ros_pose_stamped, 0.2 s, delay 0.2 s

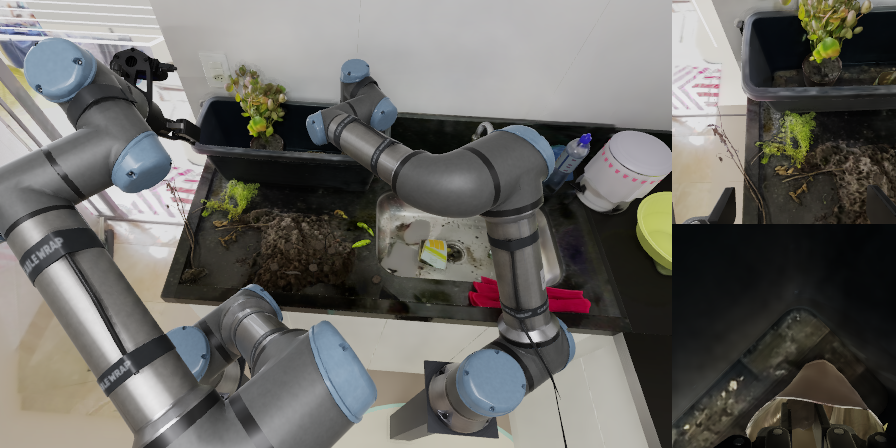R 694 -8 93, 3 -3 -100, -70 -72 0, 18. L 372 359 443, 50 2 -86, -2 -100 -3, 88. Camera -159 -3 993, 54 3 -84, 7 -100 1
right_pose: {position: {x: 0.6938, y: -0.0079, z: 0.0930}, orientation: {x: 0.926, y: -0.377, z: 0.017, w: 0.007}}
right_gripper: {position: 0.0184}
left_pose: {position: {x: 0.3719, y: 0.3586, z: 0.4428}, orientation: {x: -0.965, y: 0.012, z: -0.260, w: 0.013}}
left_gripper: {position: 0.0875}

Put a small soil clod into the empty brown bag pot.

right_pose: {position: {x: 0.6947, y: -0.0081, z: 0.0939}, orientation: {x: 0.928, y: -0.373, z: 0.017, w: 0.007}}
right_gripper: {position: 0.0334}
left_gripper: {position: 0.0876}
